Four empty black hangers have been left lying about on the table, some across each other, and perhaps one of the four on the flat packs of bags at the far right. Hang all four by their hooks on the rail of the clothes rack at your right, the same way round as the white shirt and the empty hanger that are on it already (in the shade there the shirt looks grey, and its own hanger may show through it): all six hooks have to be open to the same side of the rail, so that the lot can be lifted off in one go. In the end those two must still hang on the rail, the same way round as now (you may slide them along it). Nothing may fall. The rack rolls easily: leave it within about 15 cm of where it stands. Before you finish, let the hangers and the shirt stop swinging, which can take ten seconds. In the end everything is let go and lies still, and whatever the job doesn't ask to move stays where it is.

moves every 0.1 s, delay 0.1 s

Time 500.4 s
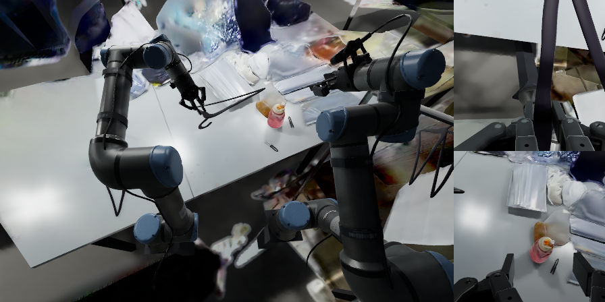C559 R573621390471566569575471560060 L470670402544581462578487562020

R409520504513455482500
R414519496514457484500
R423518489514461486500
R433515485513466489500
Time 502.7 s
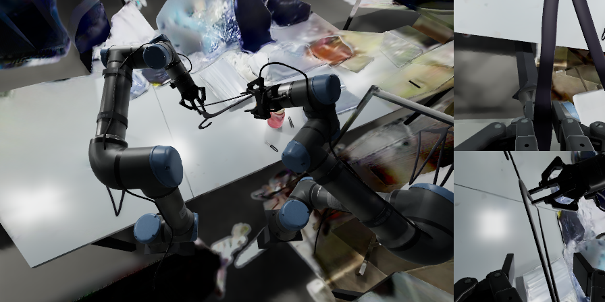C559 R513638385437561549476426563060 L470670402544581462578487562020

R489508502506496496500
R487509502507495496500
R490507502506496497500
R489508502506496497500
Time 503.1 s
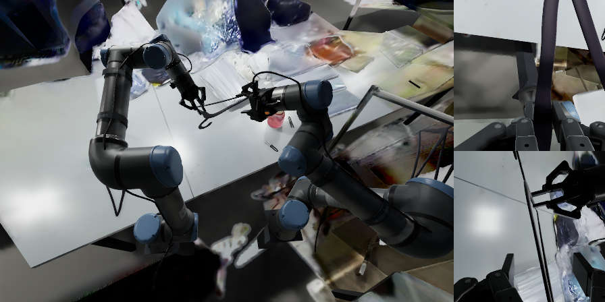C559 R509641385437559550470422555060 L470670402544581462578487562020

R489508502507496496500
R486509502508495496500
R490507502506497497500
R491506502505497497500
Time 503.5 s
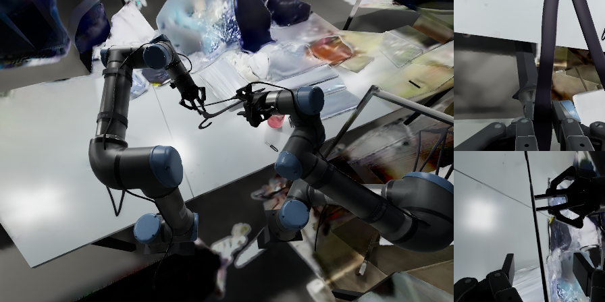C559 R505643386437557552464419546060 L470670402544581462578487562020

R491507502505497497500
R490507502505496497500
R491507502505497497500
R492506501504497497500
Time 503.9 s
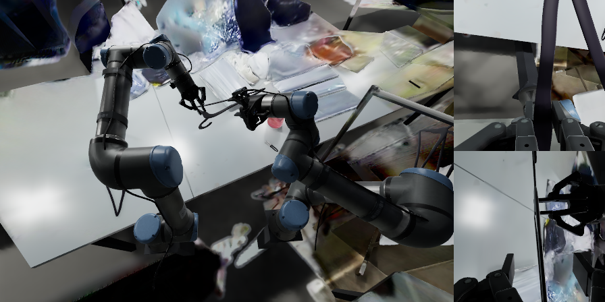C559 R502646386436556553460417539060 L470670402544581462578487562020

R494504501503498498500
R495503502501499500462
R496504503500500500462
R495505504500500500464
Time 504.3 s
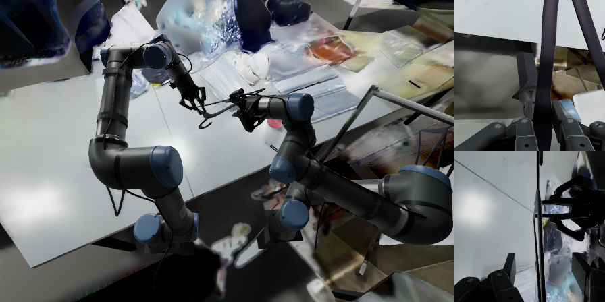C559 R499647387436555553458417536050 L470670402544581462578487562020

R496504504500500500480
R496503503500500500495
R497503503
R497503503
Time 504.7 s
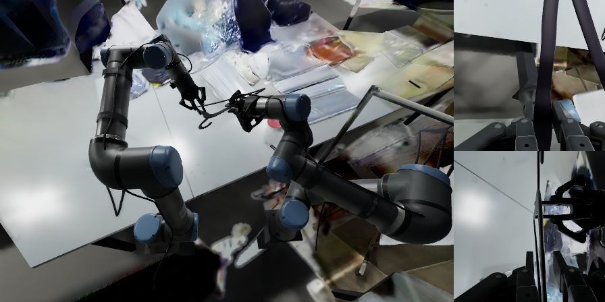C559 R498648388436555553458417536022 L470670402544581462578487562020

R497503503
R497503502
R497503502
R498502502
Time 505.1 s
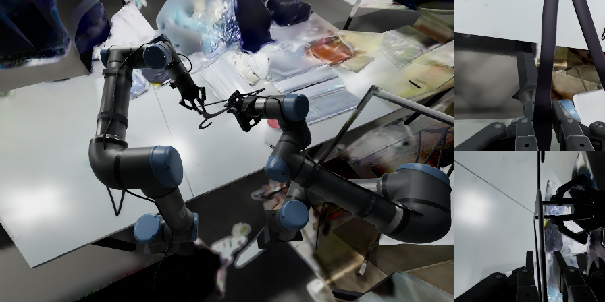C559 R497649389436555553458417536022 L470670402544581462578487562020

R498502502
R498502502
R498502502
R498502501
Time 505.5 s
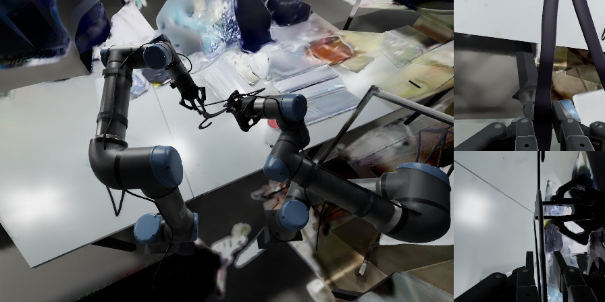C559 R496650389436555553458417536022 L470670402544581462578487562020

R498502501
R498502501
R498502502
R498502502
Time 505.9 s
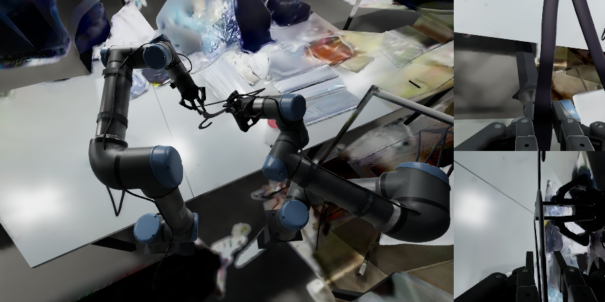C559 R496650390436555553458417536022 L470670402544581462578487562020

R498502502500500500479
R499502501500500500479
R499501501500500500481
R500501500500500500495
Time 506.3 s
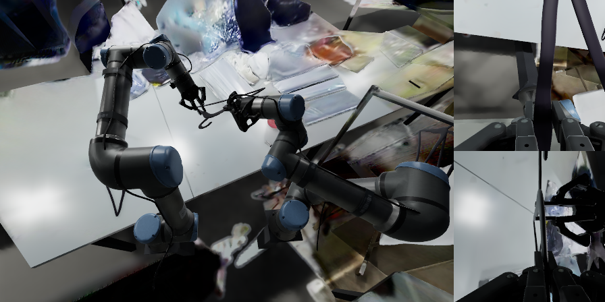C559 R495651390436555553458417536006 L470670402544581462578487562020

R500501500500500500495
R500501500500500500495
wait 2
L500500500500500500527
L500500500500500500527
L500500500500500500527
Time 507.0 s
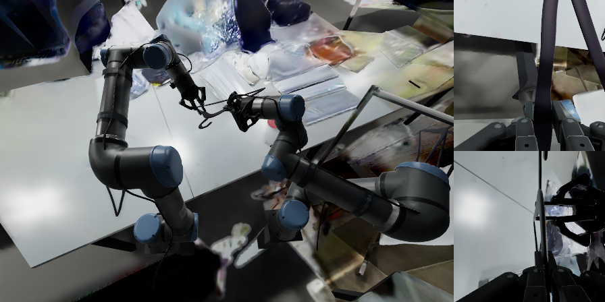C559 R495651390436555554458417536006 L470670402544581462578487562024

L500500500500500500520
L500500500500500500508
hold
hold
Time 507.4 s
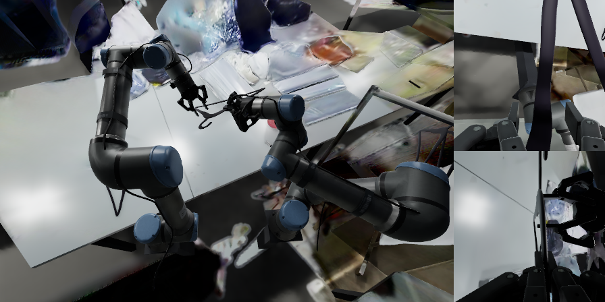C559 R495651390436555553458417536006 L470670402544581462578487562047

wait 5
L498494502
L496487504
L491473508
L487465511
L477464503
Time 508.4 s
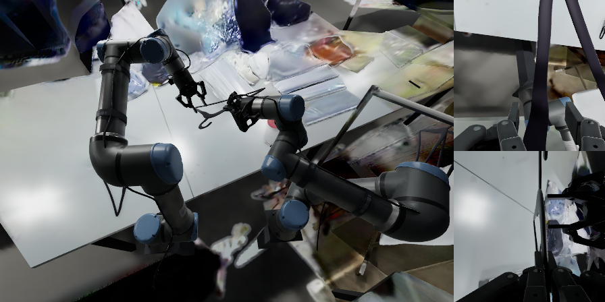C559 R495651390436555553458417536006 L468664403544581462578487562047

L470471492
L465475484
L465473483
L465473484
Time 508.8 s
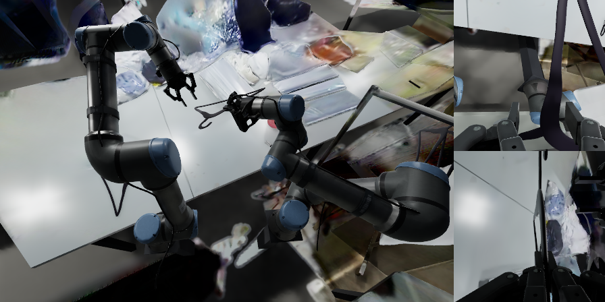C559 R495651390436555553458417536005 L458653401544581461578487562047

L465473484
L465473484
L465473483
L472478486
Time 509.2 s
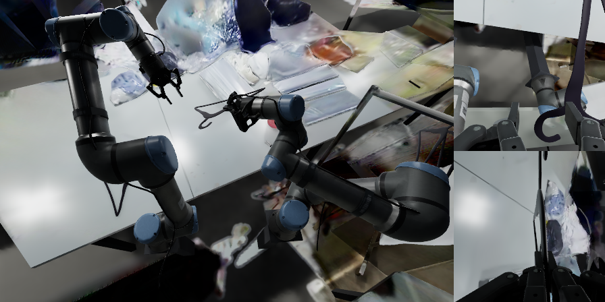C559 R495651390436555553458417536005 L445643395544581462578487562047

L478483489
L489491494
L495496498
hold
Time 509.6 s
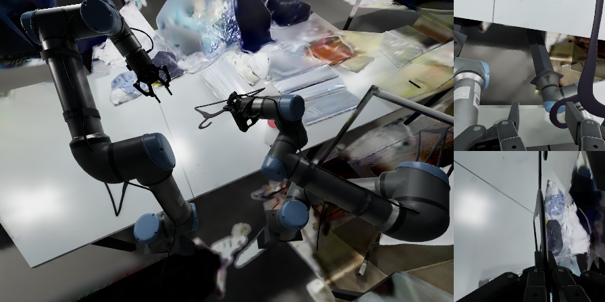C559 R495651390436555553458417536005 L439638391544581462578487562047

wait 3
R503501502499501499495
R513505509496506499495
R529511518493512499495
R547517526490519500495
R564523530487525500495
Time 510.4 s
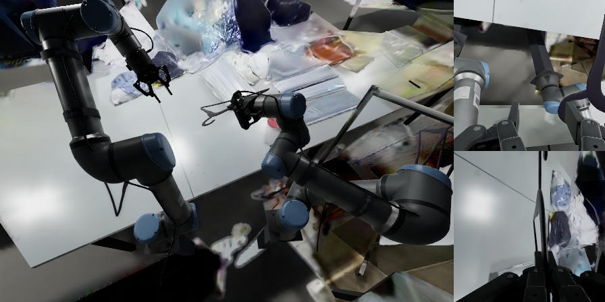C559 R502654394442559556461419544005 L439638391544581462578487562047

R579528530484531500495
R593531527481536501495
R605532520480541502495
R615534509480545504495
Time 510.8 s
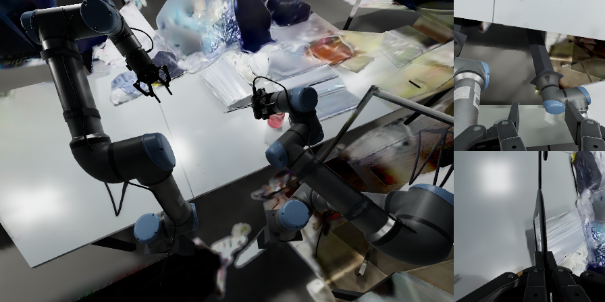C559 R531664406466572561484432571005 L439638391544581462578487562047

R621535496480548505495
R625535481481550506495
R621533466481551506495
R615531451482552507495
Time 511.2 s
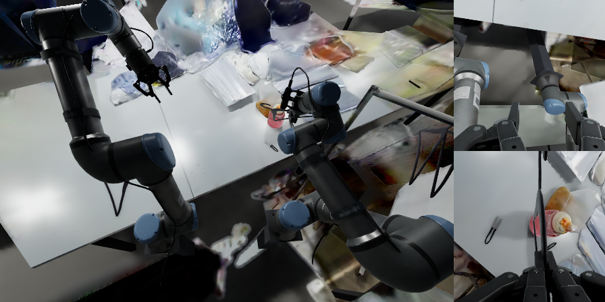C559 R575677404497586552536453581005 L439638391544581462578487562047

R606528440483552507495
R594525430485551507495
R579521425487548506495
R565518424488545506495
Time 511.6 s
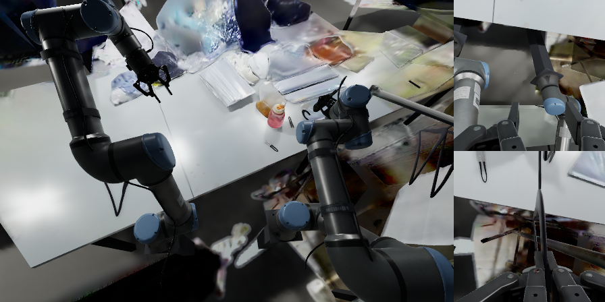C559 R613687383516595527583472549005 L439638391544581462578487562047

R551515428489541505495
R538512435491535505495
R527508445493529504495
R518505458495521503495
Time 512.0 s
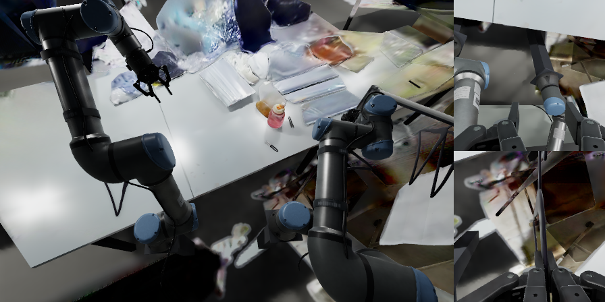C559 R632693358518598505598482505005 L439638391544581462578487562047

R510503474497513502495
R504501489498505500495
R501500497
hold
